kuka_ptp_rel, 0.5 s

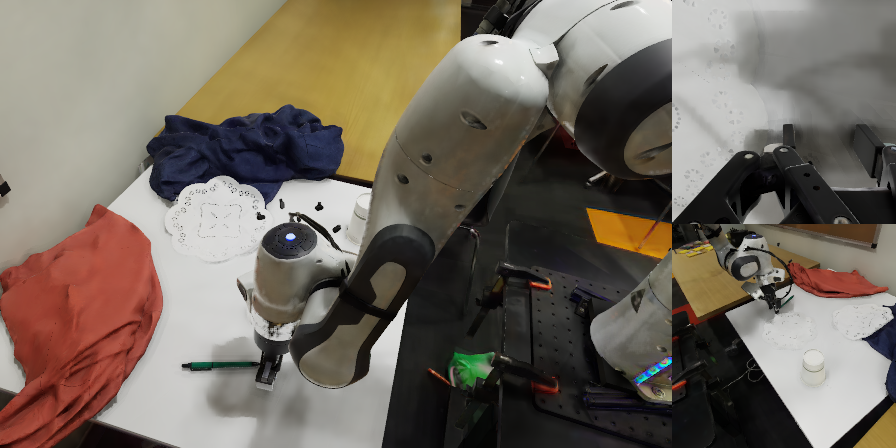R joints 22 52 -4 -111 16 168 -4, 573 159 11, 8 2 -100, -12 99 1, 49. Camera 409 514 747, 16 -71 -68, -95 -29 9

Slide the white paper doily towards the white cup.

PTP_REL {A1 -2.62, A2 -0.67, A3 0.60, A4 -1.70, A5 -0.06, A6 1.09, A7 -2.30}
GRIP(48.2)
